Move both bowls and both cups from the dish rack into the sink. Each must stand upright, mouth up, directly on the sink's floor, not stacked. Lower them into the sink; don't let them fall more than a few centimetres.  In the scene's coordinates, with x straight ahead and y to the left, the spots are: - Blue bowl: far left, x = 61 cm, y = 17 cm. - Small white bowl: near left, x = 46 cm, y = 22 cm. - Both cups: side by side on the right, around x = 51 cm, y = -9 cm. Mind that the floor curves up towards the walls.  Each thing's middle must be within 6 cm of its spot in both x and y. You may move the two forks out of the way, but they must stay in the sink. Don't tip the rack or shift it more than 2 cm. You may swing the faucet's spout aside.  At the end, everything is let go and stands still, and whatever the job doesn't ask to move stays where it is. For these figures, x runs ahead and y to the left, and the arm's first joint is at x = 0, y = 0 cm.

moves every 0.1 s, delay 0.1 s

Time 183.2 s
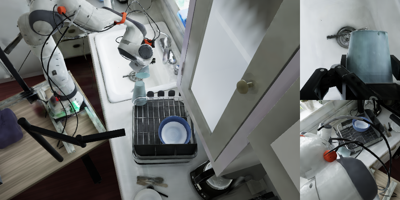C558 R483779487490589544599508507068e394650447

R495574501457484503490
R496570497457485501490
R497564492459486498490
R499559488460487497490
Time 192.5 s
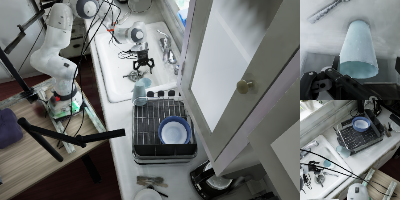C558 R485815496506582444596511527088e408677493

R480448485535506516500
R482447478536508515500
R484445473538509513500
R488442467541510511500
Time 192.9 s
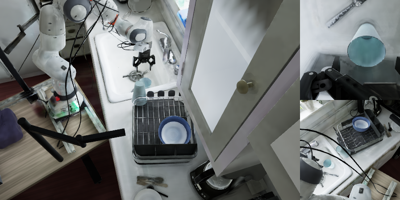C558 R483798489490597476596516525088e405659470

R490440464543511509500
R491440461544511505500
R490441460545511503500
R489443462545511500500
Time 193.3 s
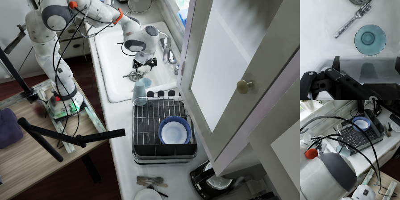C558 R483781475486597520597510520088e395651449

R490445464545512498500
R491448467545512495500
R493449468544513493500
R495454468544514490500
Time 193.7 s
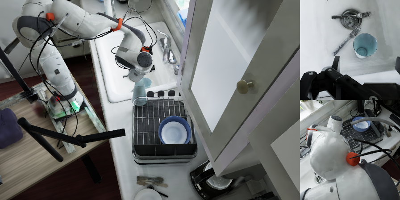C558 R481765461497580560599497510088e384648435

R496457466543515488500
R496464465542517486500
R496469462540520485500
R496478462537523484500
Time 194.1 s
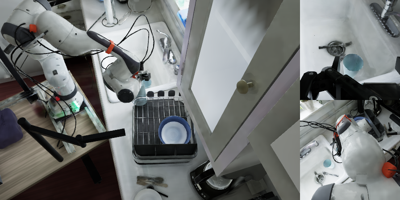C558 R478754450518548586598481490088e379648428

R496486460534525483500
R497496462529527485500
R498505463525527486500
R500513468519526489500
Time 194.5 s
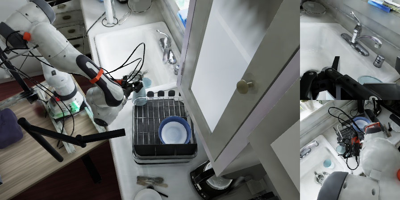C558 R473749440546511588586472458088e382649426

R501520471514524491500e571513519
R501528475510524494500e574518516
R501531477509524495500
R502535481508525495500
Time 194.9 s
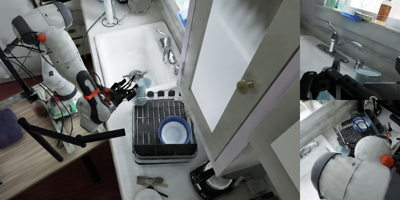C558 R471753435566494575571472435088e397652429

R502538484507525496500
R503535486505520497500
R503531487503515499500
R504521487501509499500
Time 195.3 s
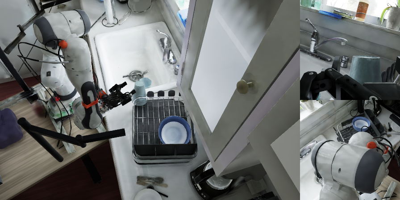C558 R471761434579486560556474421088e410657430

R506512487500506500500
R506506487500503499500
R507503488
R507502489e509506499
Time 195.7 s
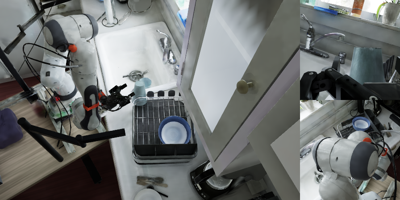C558 R470764433581486557552475419088e417661430

R507503489e509506499
R506504491
R505503493
R503503497
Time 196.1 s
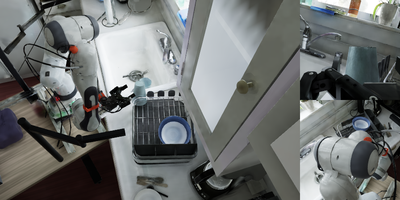C558 R471764431582485555550474418088e418662429

R502502499
hold
hold
hold
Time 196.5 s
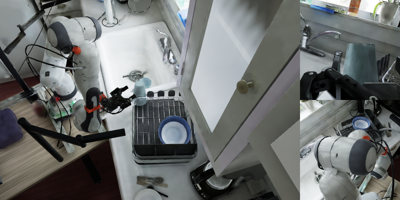C558 R472765431582486556551474418088e420663429

R500498501
R500498501
R500498501
R500498501
R500498501
R500498501
R506498506501501501500
R511498511502501501500
R521499518
R528502525501499502500
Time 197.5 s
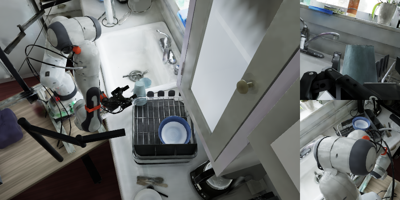C558 R474764431582484554550475417088e420663430

R529504526500499503500
R526504524500499503500
R518503515499499503500
R510503507
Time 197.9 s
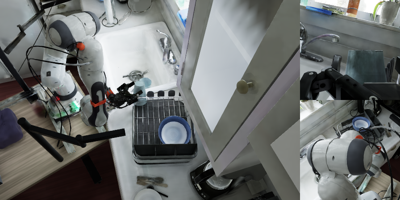C558 R482764438582483554550476417088e419662434

R505503502
R504503500
R503503500499500502460
R503504500499499502460
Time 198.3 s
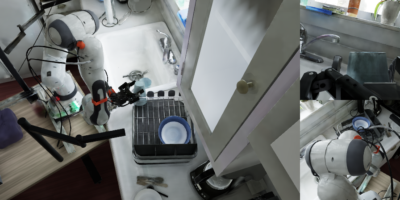C558 R483765439582484554550477417086e419662434

R502503501499499501460
R502502501499499501460
R501501502499499501460
R501501500499500501460
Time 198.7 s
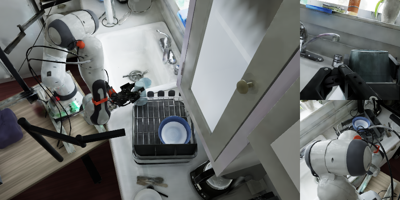C558 R483765439582485555551477417060e419661435

R500501500500500500460
R500499498500500499460
R500498497
R499498497
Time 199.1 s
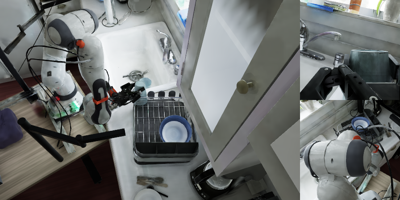C558 R484766440582486556552477418060e418661435

R499498497
R499498497
R500492499
R500486500
R500471504500499500490
R500458509501497500490e425464485
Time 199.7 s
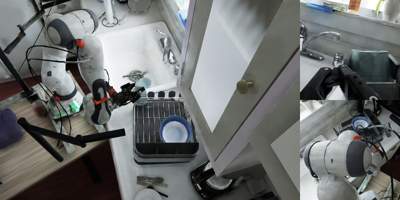C558 R484765439582486555552477418060e416660435

R499441516501492502490
R497428521501489502490
R495422520501487502490
R493422520501487502490
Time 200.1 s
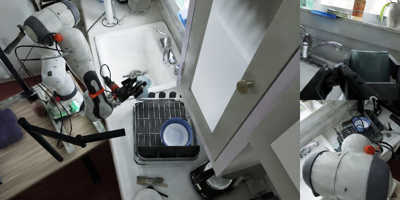C558 R486750442577489563560479423060e393651431

R492440519499487503490
R492460519495487504490
R494485525488485506490e458502494
R497504529482482508490
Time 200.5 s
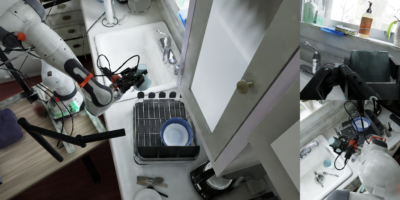C558 R486734446570491571568479430060e369648427

R499521538475477511490
R502532546470474514490
R503544550465472516490
R503551551463472517490
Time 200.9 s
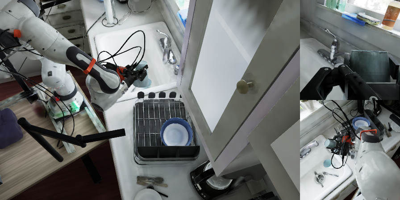C558 R486740456552517583584474452060e368648429

R503559548461473517490
R502565545460474517490
R502569543458475515490
R502571541458475514490
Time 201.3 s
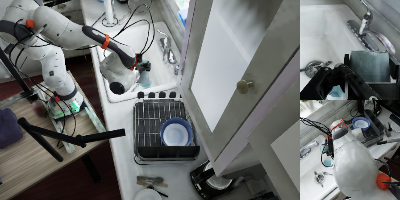C558 R486754470525554580596479484060e376647434

R502571540457476512490
R503571538457477510490
R504568537458479507490
R504565536459480504490
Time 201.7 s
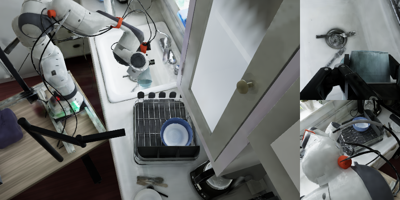C558 R485772481501584554599491513060e388649443

R505562535461481500490
R506559534463481498490
R507557533465482495490
R508556532467483493490
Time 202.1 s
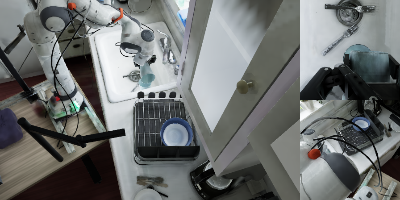C558 R485788490493598518595501531060e399652454

R509551530471485492490
R509546528474486491490
R512543526475486489490
R514543525474486487490
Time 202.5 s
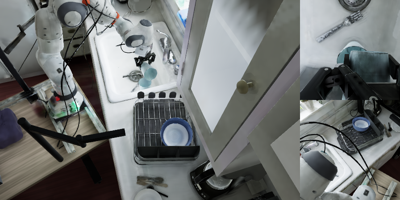C558 R486801498499599489591505541060e407659467

R515544525472485484490
R516545526471484482490
R518547524469482478490
R520548521467481475490
